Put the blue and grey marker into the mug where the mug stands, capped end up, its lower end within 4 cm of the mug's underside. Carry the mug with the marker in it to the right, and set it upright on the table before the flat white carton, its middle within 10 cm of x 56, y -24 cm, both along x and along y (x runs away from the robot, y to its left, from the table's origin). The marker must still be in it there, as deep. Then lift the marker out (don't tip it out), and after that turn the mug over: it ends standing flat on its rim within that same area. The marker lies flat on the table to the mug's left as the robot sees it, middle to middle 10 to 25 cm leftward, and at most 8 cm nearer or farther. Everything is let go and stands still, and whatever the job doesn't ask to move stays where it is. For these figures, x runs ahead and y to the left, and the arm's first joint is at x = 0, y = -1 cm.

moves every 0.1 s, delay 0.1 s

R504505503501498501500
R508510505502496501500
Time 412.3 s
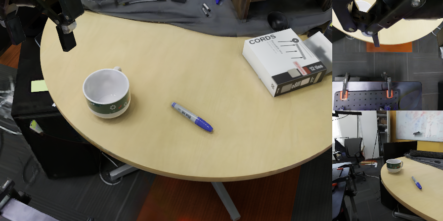C554 R460594346511595470410522538087e405520257

R517520511504491503500
R525528515506487504500
R526529514506486504500
R529532514506485504500
R530532515506484504500
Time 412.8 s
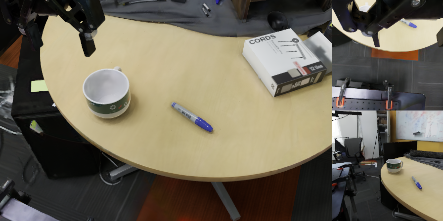C554 R465601350510597477406517529087e407519259

R530532516506484504500
R530533517506483504500
R531535518507482503500
R531535519507482503500
R531536519507482504500
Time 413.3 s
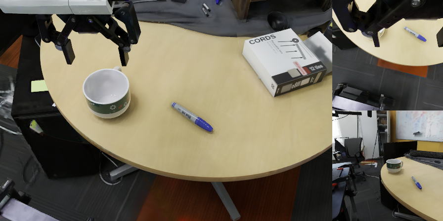C554 R477615357508599489401509510087e413517265

R531536519507482504500
R531536520507482505500
R529536522508482506500
R528536523508483506500
R527534523508484506500
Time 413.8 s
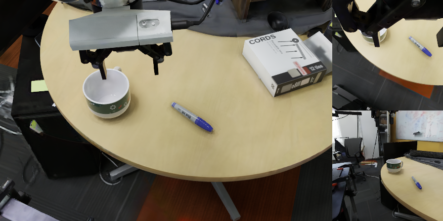C554 R487627363505600498400505491087e420516273

R529533524508484506500
R531533525508483505500
R533533526508483505500
R534535526508483505500
R535535527507483505500
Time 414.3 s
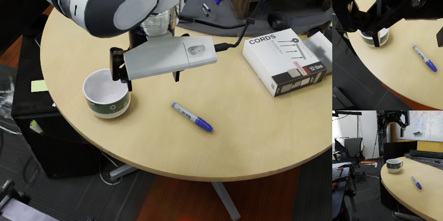C554 R497641370496599509405499470087e429518288

R536536527507482504500
R538536527508482504500
R539537527508483504500
R540537525508483504500
R539537526508483504500
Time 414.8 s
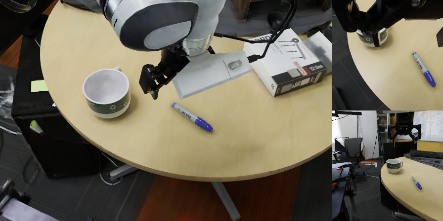C554 R507652376488598516412497453087e438523303

R537537527508482505500
R534535527508483506500
R526526522507487505500
R523522521507489505500
R519518520506490504500
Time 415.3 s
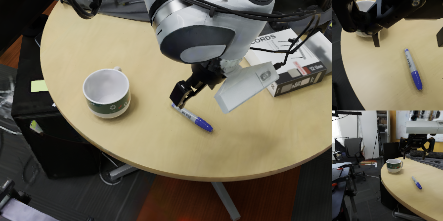C554 R519666382481596520423498436087e450533317

R517515519506490504500
R515513517506491504500
R513511515506493504500
R511509513505494504500
R510507512505495504500
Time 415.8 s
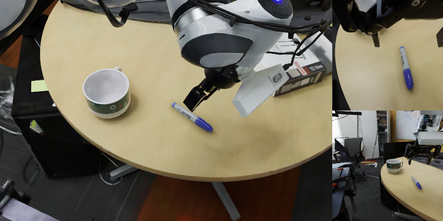C554 R523672386476595522430499429087e456539321

R508506512505496503500
R508505511505496503500
R507505510505496503500
R506504510504496503500
R505502508504497503500
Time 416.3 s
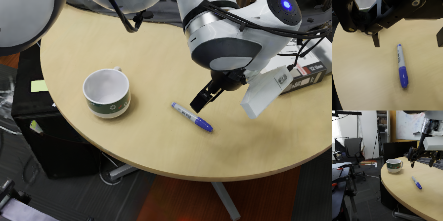C554 R526674388474594522433499426087e459543322

R503501508503498503500
R501499507503499503500
R501498506503499503500
R500498506503499502500
R501498505503499502500
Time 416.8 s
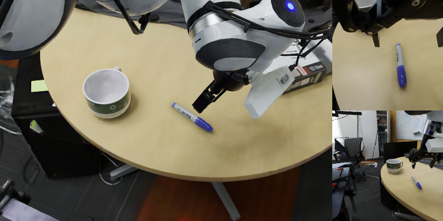C554 R526675389473594523433499425087e461544323

R501498504503499502500
R501499502
hold
hold
hold
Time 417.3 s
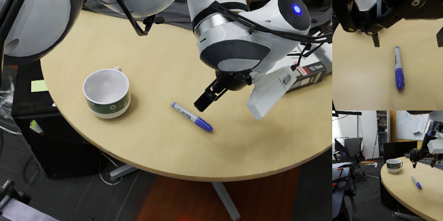C554 R527674389471592525434500425087e462545322

hold
hold
hold
hold
R498506501499500500460
R496512502499500500460
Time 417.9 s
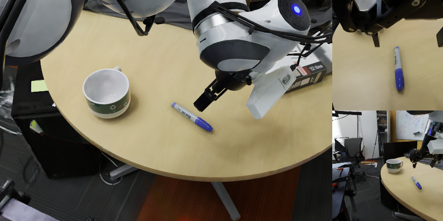C554 R527674390471592525434500425086e462545323

R492526505499500500460
R489537509500501499469
R492536509500501498480
R491540509500501498490
R491542509
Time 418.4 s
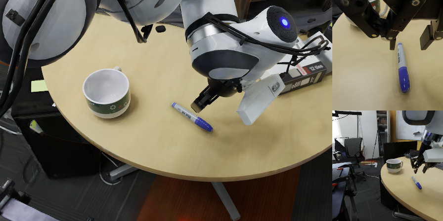C554 R522685392470592525434498425043e464549326

R493537509
R494537510
R496536510
R498529509
R500524508
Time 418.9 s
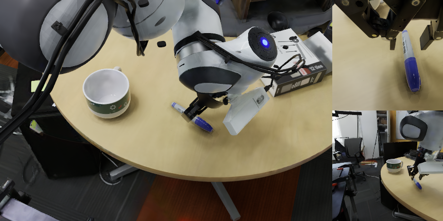C554 R518697394469592525434498425044e466555329

R502516506
R503510504
R504506503
R505503502
R505502502
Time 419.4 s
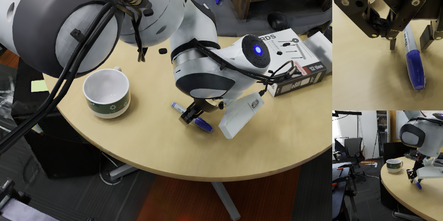C554 R517702396469592524434498425044e467559331

R504502501
R504502501
R503502500
R501502500500500499460
R500501500500500499460
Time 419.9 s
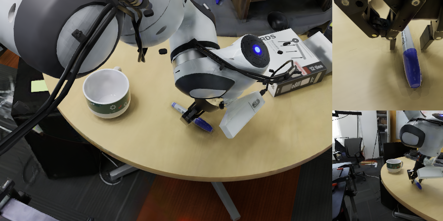C554 R518702396471593525434500425041e467559331

R500501500500500500460
R499500499500500500469
R498501498500500500479
R498501498500499500484
R498501498500500500484
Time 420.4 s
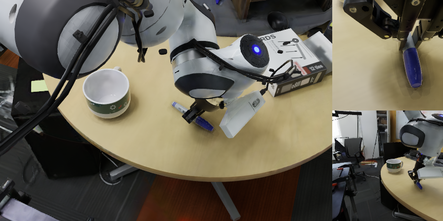C554 R518702397472593525434500425016e467559331

R498501498499500500484
R499496498
R499491497
R499478496498498499490
R499465496497496497490
R495453496494491493490
R491445495491486490490
R482444495488484487490
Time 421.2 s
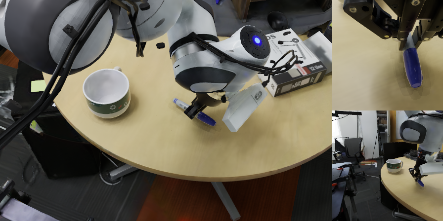C554 R519697397474594523438503422016e465556331

R475445495486483485490
R469449495487483484490
R466453495488483483490
R463457496489484481490
R460459496490484480490
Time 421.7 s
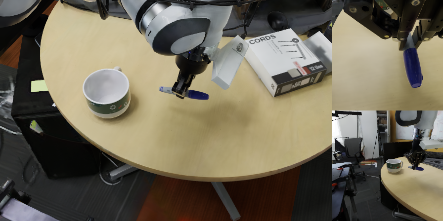C554 R509680400490599505462501408016e449543330

R458462497492485481490
R456465498494486482490
R466470496496489485490
R466473496497490486490
R466475497498490485490
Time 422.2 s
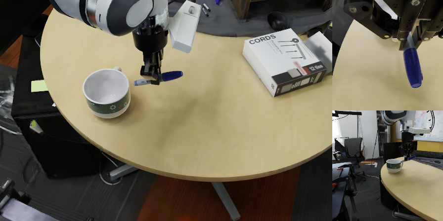C554 R494671402510599498482500402016e434534328

R467476498499491486490
R462478501499491486490
R459479503500491486490
R459479504501491486490
R471482502501494490490
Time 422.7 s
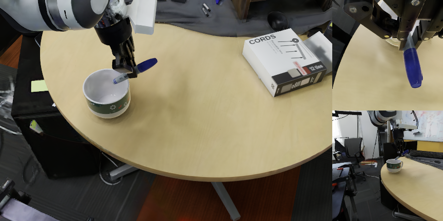C554 R479667404526596498498499400016e425530324

R475484501502495491490
R481485501502496491490
R482485501503496491490
R482486502503497492490
R484486502503498493490
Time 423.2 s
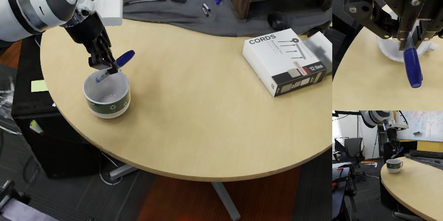C554 R470666406534594500506498400016e419528322

R488486502502499494490
R492487501502499495490
R494487501502500495490
R495487500502500495490
R495486500502500495490
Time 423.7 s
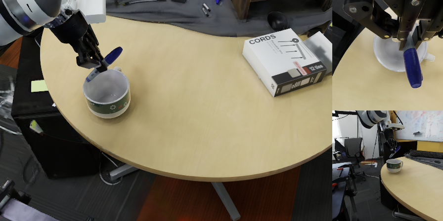C554 R464666407538592503511498401016e416528322

R495486500502500496490
R498486499502501496490
R501487498502502497490
R504487498502502497490
R504487498502502497490
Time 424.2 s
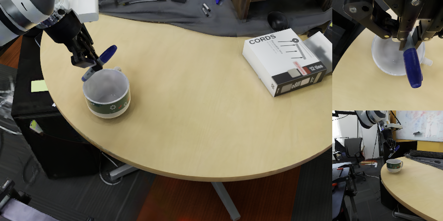C554 R461666408539592504513498401016e415528321

R504487498502502497490
R504487498502503497490
R503489498502503498490
R501492497
R501495498
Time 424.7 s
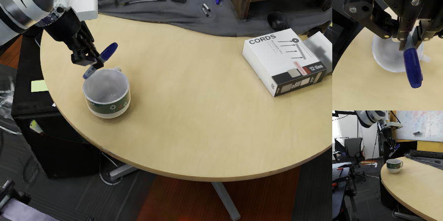C554 R462663407541591505512500401016e415527320

R500499498
hold
hold
hold
R501501502
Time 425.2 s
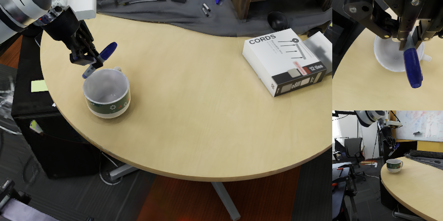C554 R462662407542591505511500401016e415526319

R501501502
R501501502
R501501502
R501501502
R501501502
R504507501
R507512501
R511526500
R515537501
R514548502
R512554503
R508544505
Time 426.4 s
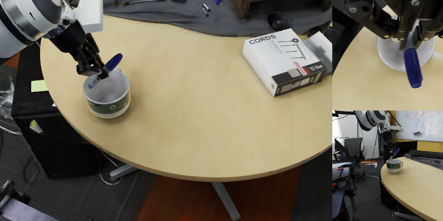C554 R466673404542591503511498401016e414531326

R505540508
R503536510
R502530510
R501525509
R501519508
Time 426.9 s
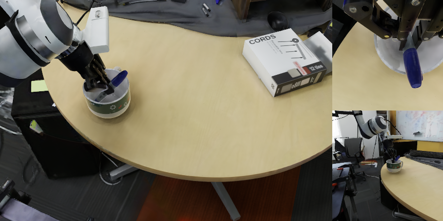C554 R467684404543590503511498401016e413538334

R500513507
R500509507
R499506507502499502490
R499505506502499502490
R499504506502499502490
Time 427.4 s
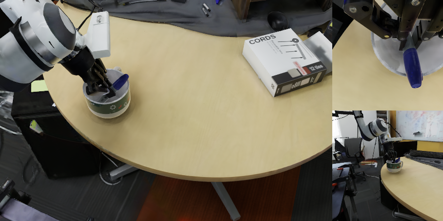C554 R467687405543590503511498401016e412540337

R499505505502500502522
R500505504502500502522
R500504503501500501522
R500503502501500500513
R497497501
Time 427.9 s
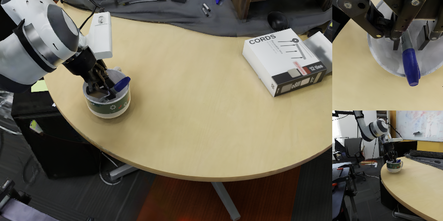C554 R467689406542591505511500401038e414541337

R495492500
R490480498
R486469496
R483461491499500504500
R482456483498501507500
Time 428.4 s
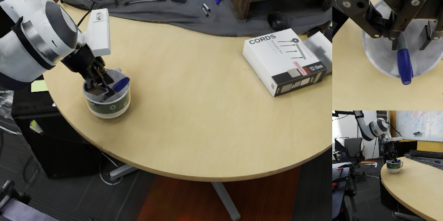C554 R465685409542591507512502401038e415538335

R485461472496500513500
R490468463495500519500
R495475459495499522500
R497481459495499522500
R496484463495498519500
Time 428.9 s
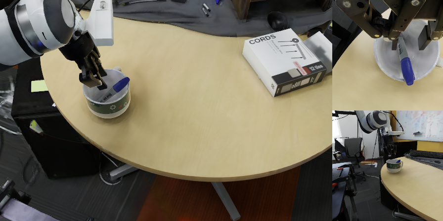C554 R464676402524597504509502400038e423530325

R492489471496498514500
R489491475497497512500
R487493478497497511500
R488493477496498511500
R490492477496498511500
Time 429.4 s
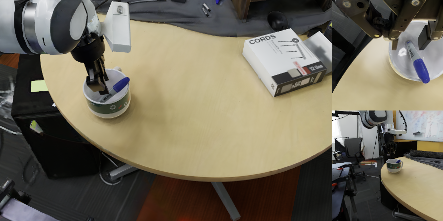C554 R464674397511599503510502400038e429527319

R491493480497498509500
R491493481498498509500
R490493481498498509500
R489494482498498508500
R489494484498498506500
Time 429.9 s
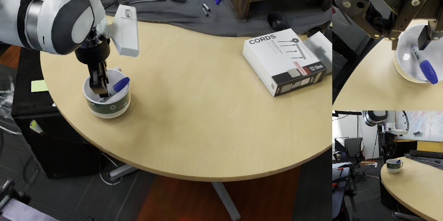C554 R465673394504600502509501400038e430526317

R488494486498498505500
R488495487498498504500
R488495488498498504500
R489496488498498504500
R490495490499498504500
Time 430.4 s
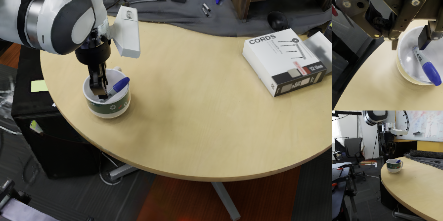C554 R464672393502600501510500400038e430526316

R493496493
R496497496
R499499499
hold
R501502501
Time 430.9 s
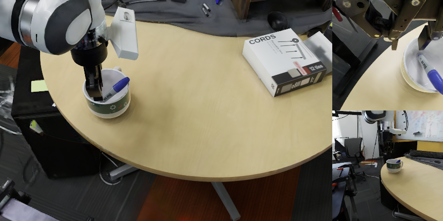C554 R462671391499600500511500401038e430525313

R501502502
R501502502
R501502502
R501502502
R501502502
R501502502
R501502502
R503507502
R506512502
R509524503
R512533505
R513540505
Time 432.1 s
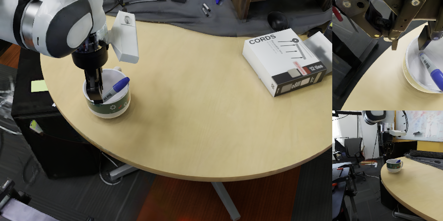C554 R462675390499600499511499401038e431527317

R511543506
R508537506
R505529507
R504519508
R504511507
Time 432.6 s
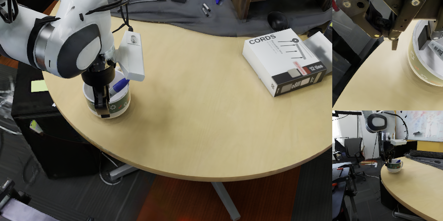C554 R464687390499600498511498401038e434532325

R504505507
R503502506
R503501505
R503501505
R503501504502500499462
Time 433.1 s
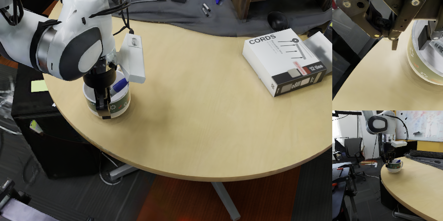C554 R465689391499600499511499401038e435534327

R502502503501500499462
R501502502501500500465
R500502501500500500475
R501501501500500500485
R500501499500500500493
